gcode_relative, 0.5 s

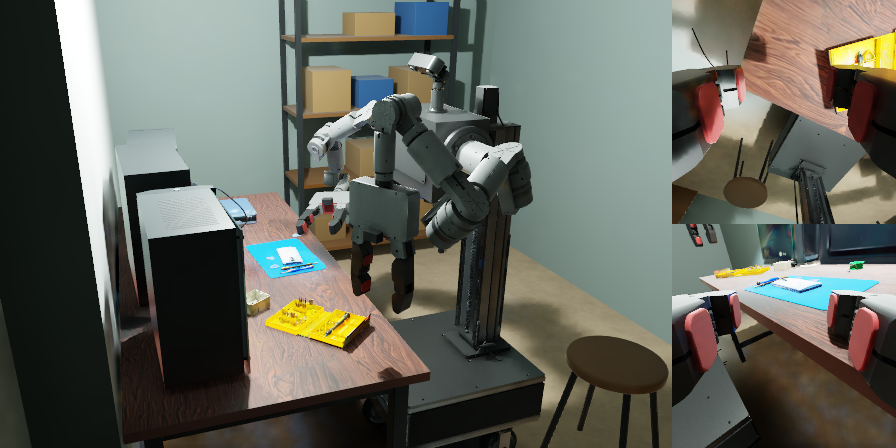R 264 -407 32, 58 80 -16, 79 -60 -12, 106. L 379 458 174, -1 -1 -100, 39 -92 1, 106. Camera 935 1680 852, -32 -88 -34, -94 34 0

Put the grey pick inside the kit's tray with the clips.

T1 G91 G1 X-12.6 Y11.1 Z0.1 A0.1 B0.1 C4.7 S106.0
T2 G91 G1 X0.0 Y0.0 Z0.0 A0.0 B0.0 C0.0 S105.7
